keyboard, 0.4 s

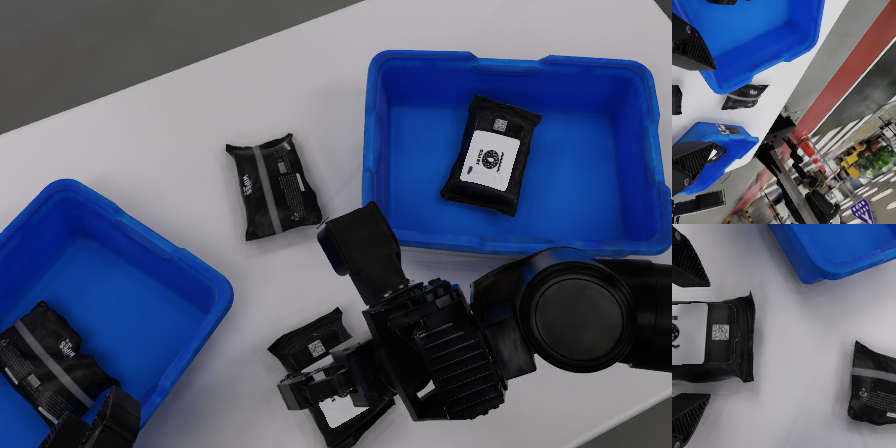R -7 783 214, -37 91 20, 83 22 52, 91. L -179 606 129, 23 36 90, 68 -72 11, 65. Camera 810, 0 90 43, 100 0 0

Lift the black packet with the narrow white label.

R> d11 r24 s2 L> d18 r2 w4 i1 l1 x1
